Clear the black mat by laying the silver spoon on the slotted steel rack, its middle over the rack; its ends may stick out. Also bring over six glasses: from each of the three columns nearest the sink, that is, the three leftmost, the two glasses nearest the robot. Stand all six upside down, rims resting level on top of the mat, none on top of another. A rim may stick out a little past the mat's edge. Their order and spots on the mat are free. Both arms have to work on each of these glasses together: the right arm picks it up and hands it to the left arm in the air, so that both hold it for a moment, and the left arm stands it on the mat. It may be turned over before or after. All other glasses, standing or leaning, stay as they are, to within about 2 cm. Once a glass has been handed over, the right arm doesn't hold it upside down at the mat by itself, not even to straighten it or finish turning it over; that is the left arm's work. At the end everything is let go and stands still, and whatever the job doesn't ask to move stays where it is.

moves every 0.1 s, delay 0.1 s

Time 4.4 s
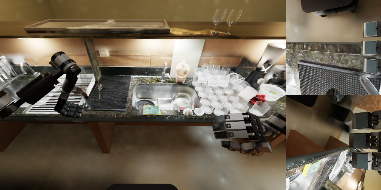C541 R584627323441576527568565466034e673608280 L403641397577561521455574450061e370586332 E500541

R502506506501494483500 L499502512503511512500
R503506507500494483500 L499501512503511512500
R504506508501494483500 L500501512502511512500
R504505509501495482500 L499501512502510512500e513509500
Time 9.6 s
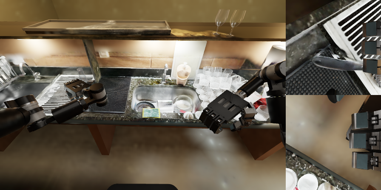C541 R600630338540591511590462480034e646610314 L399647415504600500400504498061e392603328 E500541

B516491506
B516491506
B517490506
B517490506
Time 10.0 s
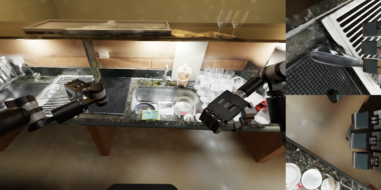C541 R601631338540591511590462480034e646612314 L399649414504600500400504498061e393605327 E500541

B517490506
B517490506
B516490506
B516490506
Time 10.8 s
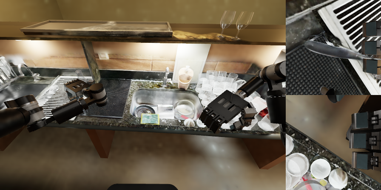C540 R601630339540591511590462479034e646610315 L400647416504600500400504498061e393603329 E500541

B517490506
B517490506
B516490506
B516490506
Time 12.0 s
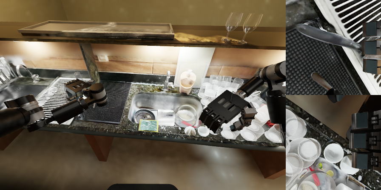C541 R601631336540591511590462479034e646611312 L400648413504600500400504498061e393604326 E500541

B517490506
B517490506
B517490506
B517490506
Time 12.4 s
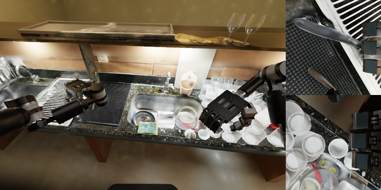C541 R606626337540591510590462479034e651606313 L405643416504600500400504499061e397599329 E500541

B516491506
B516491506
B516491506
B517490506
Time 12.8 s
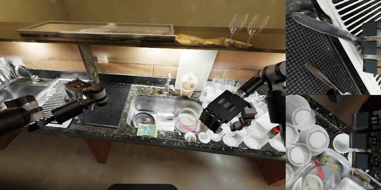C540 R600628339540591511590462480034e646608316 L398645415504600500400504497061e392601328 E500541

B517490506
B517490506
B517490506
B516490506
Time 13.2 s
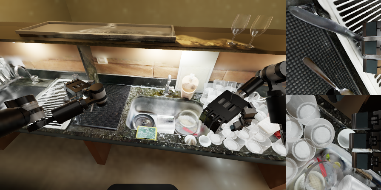C541 R599629337540591510590462479034e644610313 L398646415504600500400504499061e390603328 E500541

B516490506
B516490506
B517490506
B517491506
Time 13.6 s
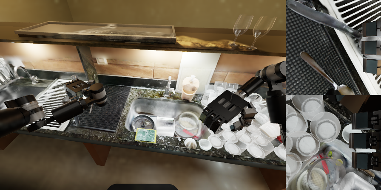C541 R598629336541591510590462479034e643610312 L397646415504600500400504499061e389602328 E500541

B517491506
B517491506
B516490506
B516490506
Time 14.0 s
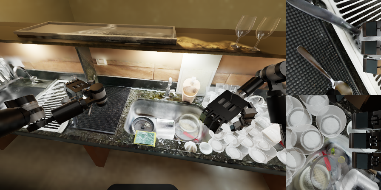C541 R600631338540591510590462479034e646612314 L399648415504600500400504498061e392605328 E500541

B516490506
B516490506
B517490506
B517490506
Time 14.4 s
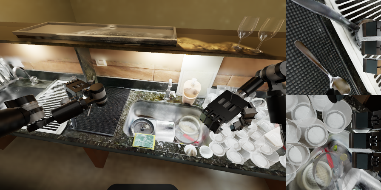C541 R599625342540591511590462480034e645606319 L398642418504600500400504497061e391599331 E500541

B517490506
B517490506
B516490506
B516491506
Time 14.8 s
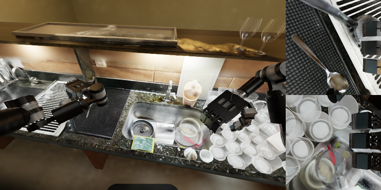C540 R603629338540591510590462479034e648609313 L402646416504600500400504499061e394602329 E500541

B516491506
B516491506
B512493504
B508495503
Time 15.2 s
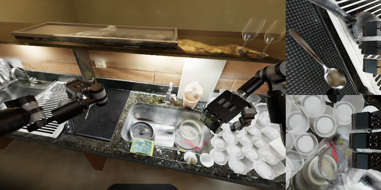C541 R600631338540591511590462479034e645611313 L399648415504600500400504498061e392604328 E500541

B504497502
hold
hold
hold
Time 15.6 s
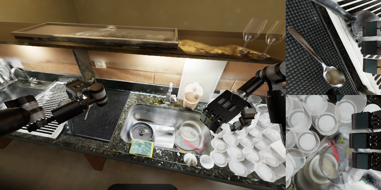C541 R599632341540591510590462479034e644613317 L399649419504600500400504499061e391605332 E498543

E428581
E428581
E476534
E499505
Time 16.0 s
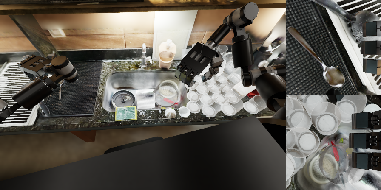C556 R572629356537591520593462502034e622609344 L358646380504600501404504473061e373602294 E486556

hold
hold
R500505501 L498505503
R501509501 L498509505500500501500
R501510501 L498509504
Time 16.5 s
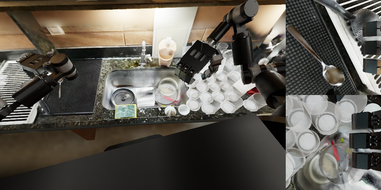C557 R574628357537591520593462502034e623607344 L360644385504600502403504475061e374600298 E486557

R500507501 L499506503
R500506501 L499505503
R500507501 L498506504
R500507501 L498507504
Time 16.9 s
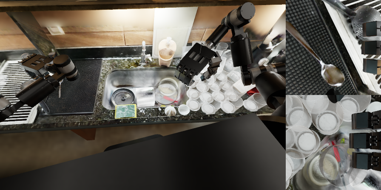C557 R574631357537591520592462502034e624608343 L359647387503600502403504475061e377600298 E486557

R501506501 L499506503500499500500
R501506500 L499505503
R500505500e495505498 L499505503
R500504501e494504498 L499504502
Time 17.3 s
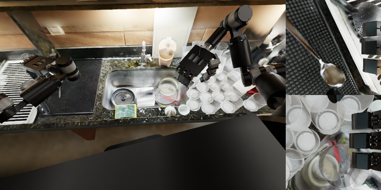C557 R574634358537591520592462502034e624609342 L358650388503600501403503474061e379600299 E486557

R500505500 L500504502
R500503500 L500502501
R500502500 L500502501
R500503501 L499503501
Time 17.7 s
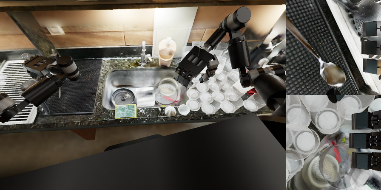C557 R574635358537591520592462502034e623610342 L358651389503600502403503474061e380600299 E486557

R500503501 L499503502
R500503500 L499502502
R500502500 L500502501
R500502500 L500502501
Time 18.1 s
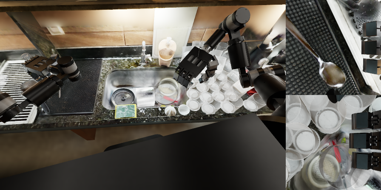C557 R574636358537591520592462502034e623610342 L358652389503600502403503474061e381601299 E486557

R500503500 L500502501
R500502501 L500502501
R500502501 L499502501
R500502500 L499502501
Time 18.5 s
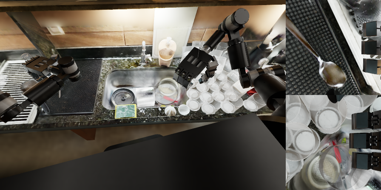C557 R574637358537591520592462502034e623611341 L357653390503600502403503474061e382601299 E486557

R500502500 L500502501e507502500
R500502500 L500502502e507502500
R500502500 L500502501500499501500
R500503501 L500502501
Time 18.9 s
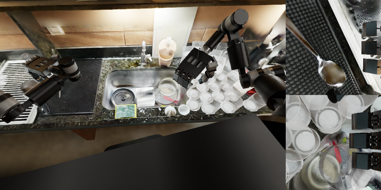C557 R574638358537591520592462502034e623611341 L357654390503600502404503474061e383601299 E486557

R500502501
hold
hold
hold
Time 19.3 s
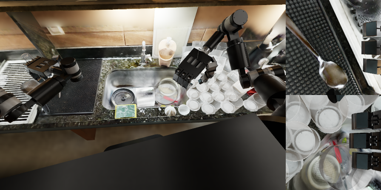C557 R574639358537591520592462502034e623611341 L357655390502600501404502473061e385601299 E486557

hold
L499506500500502499494
L499512499500505499494
L500514499500505500500
L499514499500504500500
L499513499
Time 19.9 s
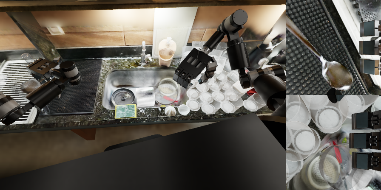C557 R574639358537591520592462502034e623611341 L358659390503600502402504479054e382604297 E486557

L499514499
L500511500
L501508500
L501506500
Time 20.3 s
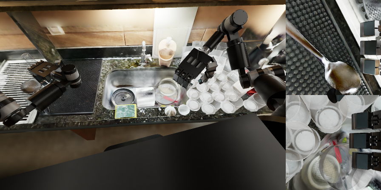C557 R574639358537591520592462502034e623611341 L356663391503600502402503480054e383605296 E486557

L501504500
L502503500500501499495
L503503500500501499495
L503504500499500500489
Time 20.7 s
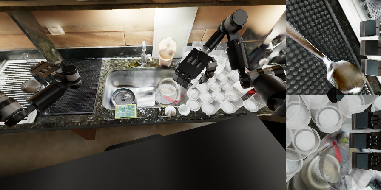C557 R574639358537591520592462502034e623611341 L356664391503600502402504480048e384605296 E486557

L504503500499500500488
L504503500500500500490
L502504501500500500487
L502504500499500500490
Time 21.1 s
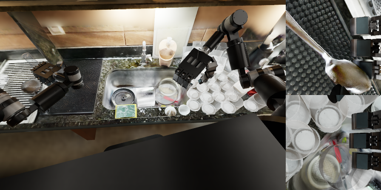C557 R574639358537591520592462502034e623611341 L358665391504600503402504481023e386605297 E486557

L502504500500500500488
L501504499500500500492
L500503499499500500489
L500502499
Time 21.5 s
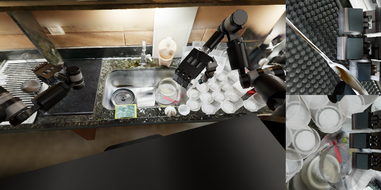C557 R574639358537591520592462502034e623611341 L359667392504600503402504481000e388605297 E486557

hold
L500496500
L500491500
L499482499
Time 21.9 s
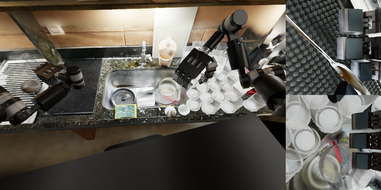C557 R574639358537591520592462502034e623611341 L360666391504600501402504481000e387605297 E486557

L496474499
L492471498
L488470497
L493482499
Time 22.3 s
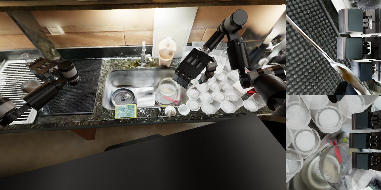C557 R574639358537591520592462502034e623611341 L358656390504600501402504481000e379604297 E486557

L497495500
hold
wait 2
L482489495500504500500
L465478490500507499500
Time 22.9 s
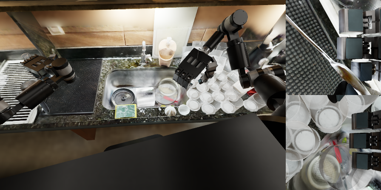C557 R575639358537591520592462502034e623611341 L356651390504600501402504483000e372602295 E486557

L455474488500507499500
L455473488500507499500
L454473487500507499500
L454473487500508499500
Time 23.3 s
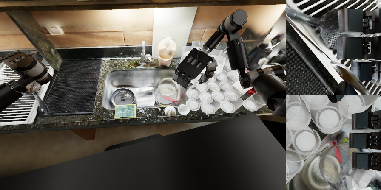C557 R574639358537591520592462502034e623611341 L338641386506600501400506494000e348597286 E486557

L467484491500505499500
L481494494500503500500
L486498496
L486498496499502500500
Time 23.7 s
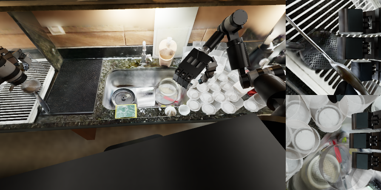C557 R574639358537591520592462502034e623611341 L326634382507600500400507501000e334590277 E486557

L487498496499502499500
L486497496500502499500
L486497496500503500500
L486497496
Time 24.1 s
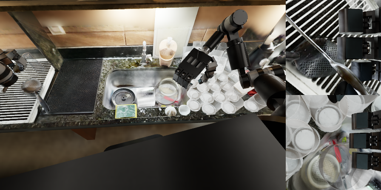C557 R574639358537591520592462502034e623611341 L320634381507600499400507505000e330587273 E486557

L492499498
L493502498500501499500
L489503497500502499500
L487504496500503500500
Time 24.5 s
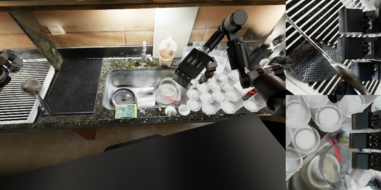C557 R574639358537591520592462502034e623611341 L316633380508600499401508507000e327585270 E486557

L487504496
L486504496500502500500
L487504497500503500500
L487504496
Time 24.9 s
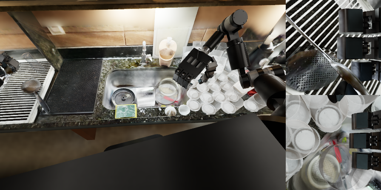C557 R574639358537591520592462502034e623611341 L311634379508600499401508511000e324583266 E486557

L488503496499502499500
L488504497
L487505497500502500500
L488505496
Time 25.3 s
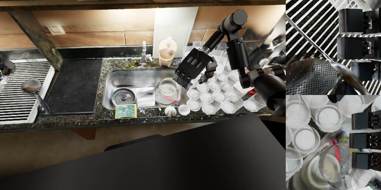C557 R574639358537591520592462502034e623611341 L306636378509600498401509514000e322582263 E486557

L488505496500502500500
L488505497500503500500
L487505496
L488505496500502500500
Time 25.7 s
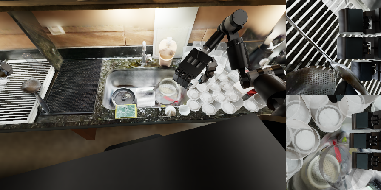C557 R574639358537591520592462502034e623611341 L301638376509600498402509517000e320580259 E486557

L488505496500503499500
L487505496
L487504497499502500500
L488505497
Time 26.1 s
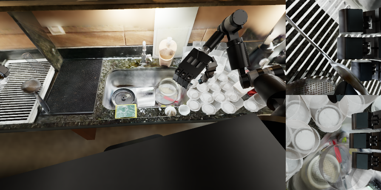C557 R574639358537591520592462502034e623611341 L295640375510599498403510521000e319579257 E486557

L488506496
L488506496500501500500
L488506497
L488506497500502500500
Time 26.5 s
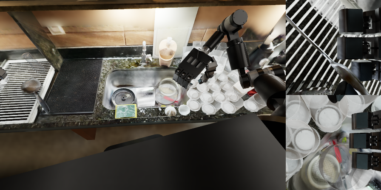C557 R574639358537591520592462502034e623611341 L290643374510599497403510522000e318579256 E486557

L488506497
L488506496
L491509497
L493512498
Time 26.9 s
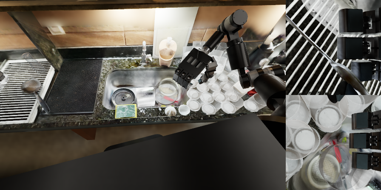C557 R574639358537591520592462502034e623611341 L285646372510599497403510524000e318579255 E486557

L494513498
L496513499
L495513499
L495513498
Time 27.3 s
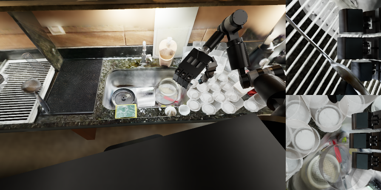C557 R574639358537591520592462502034e623611341 L281651371510599497403510523000e319581256 E486557

L495513498
L495513499
L498513499e503512500
L500514499e504513500
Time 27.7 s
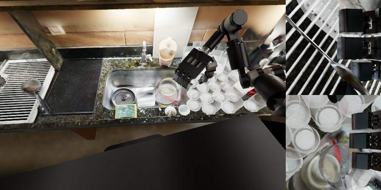C557 R574639358537591520592462502034e623611341 L279656371510599498403510523000e320584257 E486557

L500516498
L500514500
L500514500
L501514500
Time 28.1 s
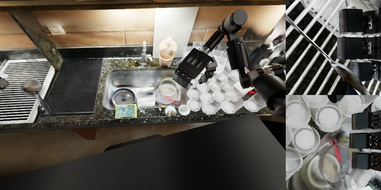C557 R574639358537591520592462502034e623611341 L279662371509600497403510523000e322589258 E486557

L501507500500501500514
L500500500500501500514
L499496500500500500520
L500496500500500500513
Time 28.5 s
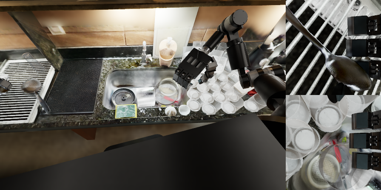C557 R574639358537591520592462502034e623611341 L280664371510599498403510524020e323591259 E486557

L500498500
hold
L493492501
L485485502
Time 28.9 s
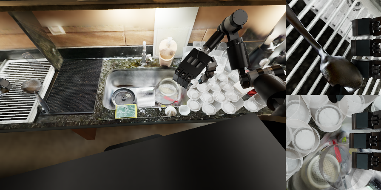C557 R574639358537591520592462502034e623611341 L280663371510599497404511524029e322590258 E486557

L483482502
L483482502
L495467502
L507452501
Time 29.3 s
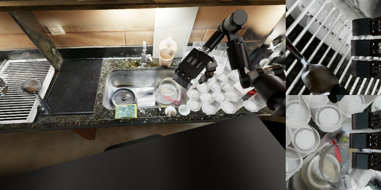C557 R574639358537591520592462502034e623611341 L273655372509599496404510524029e321586257 E486557

L523455501502502499500
L535465501502503499500
L540471501502504499500
L541472501502504499500
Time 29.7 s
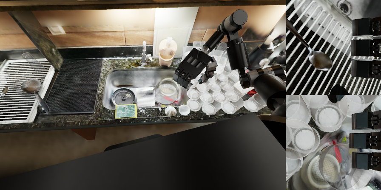C557 R574639358537591520592462502034e623611341 L284638372510600498404510528029e316576251 E486557

L541473500502503500500
L541474501502503500500
L541474501502504500500
L541473501502504499500
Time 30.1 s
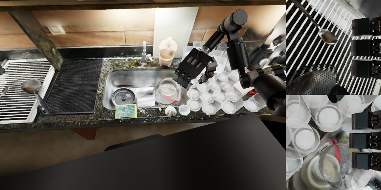C557 R574639358537591520592462502034e623611341 L303627372510599500406510534029e315572248 E486557

L540473501502503500500
L542473501502503500500
L542474501502504500500
L542474501502504499500
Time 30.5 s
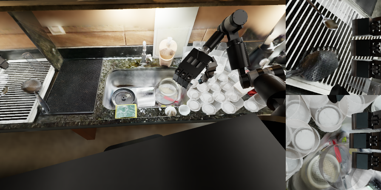C557 R574639358537591520592462502034e623611341 L320615372509600501408508538029e314571248 E486557

L542474501502504499500
L542473501502503500500
L542473501502503500500
L542474502502504499500
